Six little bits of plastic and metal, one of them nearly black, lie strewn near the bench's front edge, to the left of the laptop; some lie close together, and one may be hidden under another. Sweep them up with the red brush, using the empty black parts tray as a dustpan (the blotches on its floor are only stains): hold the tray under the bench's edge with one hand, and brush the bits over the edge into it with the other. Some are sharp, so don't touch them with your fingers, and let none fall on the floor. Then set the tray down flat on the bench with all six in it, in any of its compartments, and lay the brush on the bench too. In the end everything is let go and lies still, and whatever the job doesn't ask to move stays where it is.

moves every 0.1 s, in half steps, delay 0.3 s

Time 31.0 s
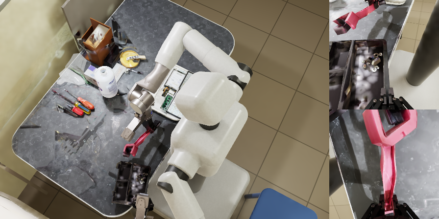C567 R485903393510599489424515563014e518809462 L481903320510557582599503486005e542821249

R497512517512504499490e479464473 L466504514500494500496
R498512514510504498490e475454468 L468504513
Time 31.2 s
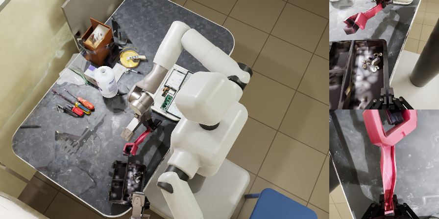C567 R484904395510599493425512565014e516806460 L477903321507557582599503489005e540823249

R495510518512502499490 L472506512501496502496
R494512516510502500490 L474506511501496502496
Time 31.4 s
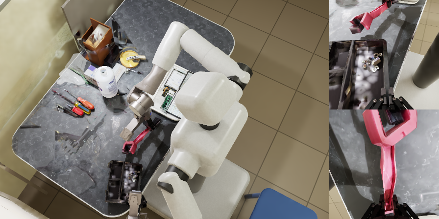C567 R484905396511599497427510568014e515804458 L473904323505557582600503491005e539825249

R499514508507502500490e482472471 L478508511500496500496
R499512506504502499490e483466468 L481508508
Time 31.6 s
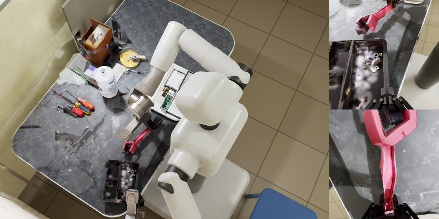C567 R484906398512599500428508569014e513800456 L470905324504557582600503493005e537827248

R497506510 L489504508
R497508510504502499490 L489504505500498500496
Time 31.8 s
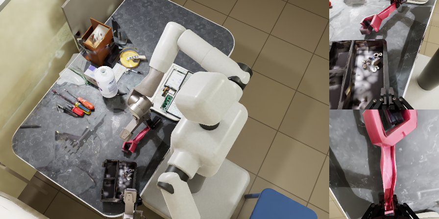C567 R484907399512599503429507570014e511798454 L468905325502557582600503495005e536828248

R499510506504502499490 L489506505
R500510503e490492482 L492506506
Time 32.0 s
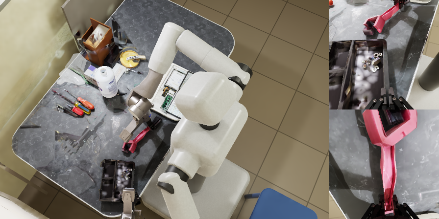C567 R484908399512599504429506570014e510795451 L466906325502557582600503495005e535829248

R502510499504500499490e490492482 L492508506501498502496
R500510503 L492510506
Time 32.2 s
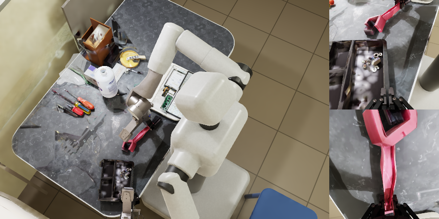C567 R484909400512599505430505571014e509795450 L465906326501557582600503496005e534830248

R500508503 L495506503e490500497
R502506503 Le492498496
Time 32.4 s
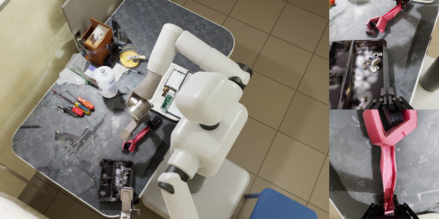C567 R484910400512599506430505571014e509794449 L464907326501557582600503497005e533831249

hold
hold
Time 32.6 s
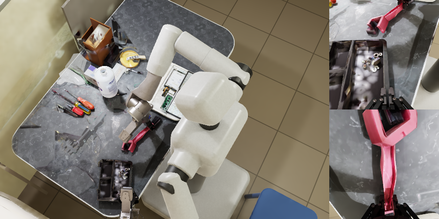C567 R483910400512599507430504571014e508794448 L464908326500557582600504498005e533831249

R501502502502500499523 L503500500500500500520
R500502500500500500523 L503500500500500500520
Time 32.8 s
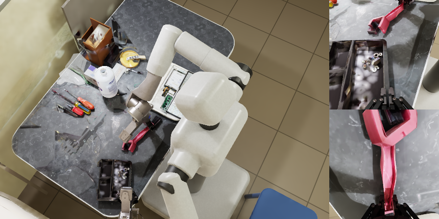C567 R484910400512599507430504571014e508794448 L463908327500557582600504498005e532831248

R500502500500500500520 L501500502500500500517
R500500500500500500505 L501500502500500500505
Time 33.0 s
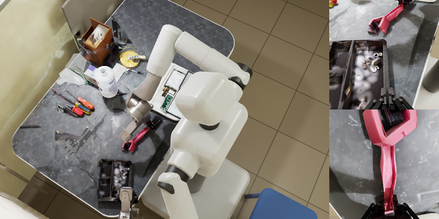C567 R484910400512599507430503571015e508794448 L463908327500557582600504498006e532831248

hold
hold
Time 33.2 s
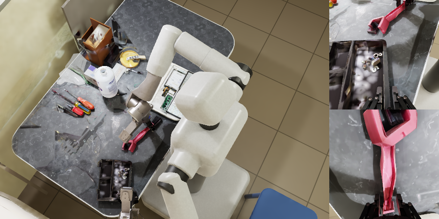C567 R483910400512599508430503571033e508794448 L464908327500557582600504498021e532831248

hold
R500486500 L499486496
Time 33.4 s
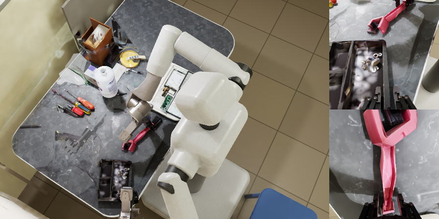C567 R483911400512599508430503571036e508794448 L464908327500557582600504498024e532831248

R497470500 L499472491
R490446497 L500450483
R489428495 L501436477
R487416495 L500426473
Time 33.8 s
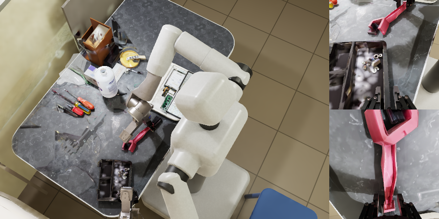C567 R484909400513599508430504571036e508793448 L464906326500557582600504498024e533830248

R486412498 L501420470
R489444498e512446489 L501452480
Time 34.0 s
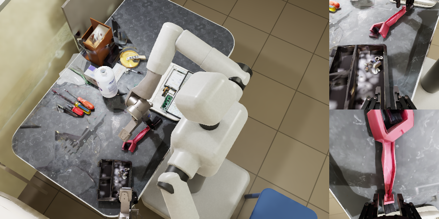C567 R484904400513599508430504571036e509790448 L464901325500556583600504498024e535827248

R492478499e504468488 L499486491
R498496504
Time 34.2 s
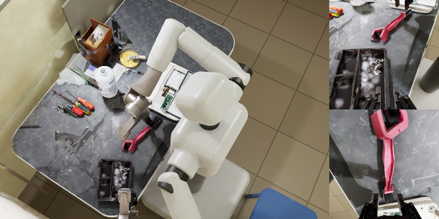C567 R483896400514599508430504571036e510784448 L464893322500556583600503498024e537823247

hold
hold
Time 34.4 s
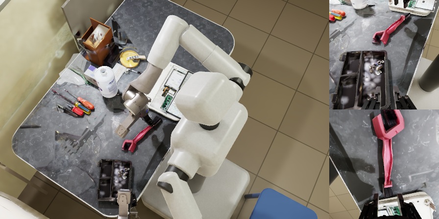C567 R482891399513599507430504571036e512780448 L463889321500557582600504498024e538821247

hold
hold
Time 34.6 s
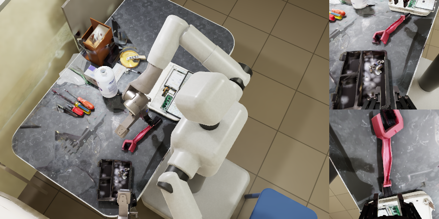C567 R482891399513599507430504571036e512779447 L463889321500557582600504498024e538821247

hold
hold
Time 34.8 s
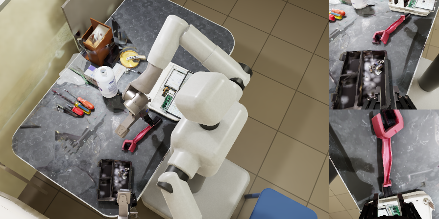C567 R482891400513599507430504571036e512779447 L463889321500557582600504498024e538821247

hold
hold
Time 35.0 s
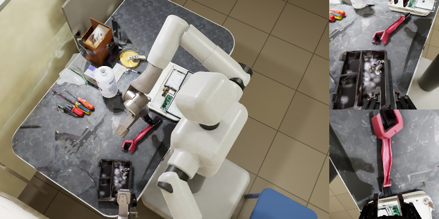C567 R482891400513599508430503571036e512779447 L463889321500557582600504498024e538821247

hold
hold
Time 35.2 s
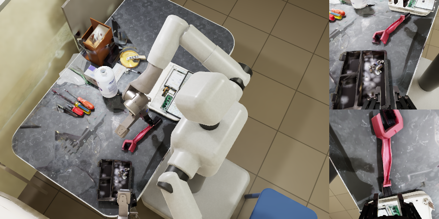C567 R482891400512599508430503571036e512779447 L463889321500557582600504498024e538821247

hold
hold
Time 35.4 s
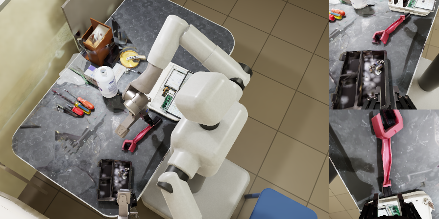C567 R482891400512599508430503571036e512779447 L463889321500557582600504498024e538821247

hold
hold
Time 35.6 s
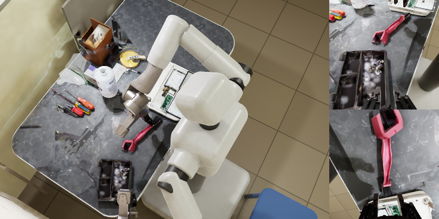C567 R482891400512599508430503571036e512779447 L463889321500557582600504498024e538821247

done
